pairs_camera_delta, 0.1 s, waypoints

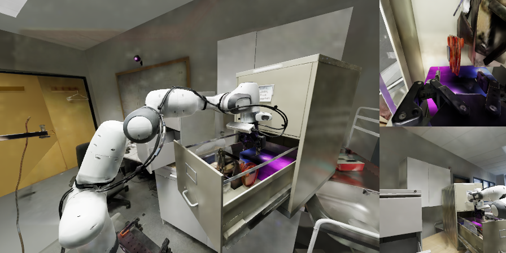R 323 131 635, 17 95 25, -42 -16 89, 70. Camera 639, -5 -97 -24

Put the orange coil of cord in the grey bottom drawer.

position x=+18 y=-4 z=+4 rotation rx=+1.4 ry=-1.5 rz=+0.2 grip=+1
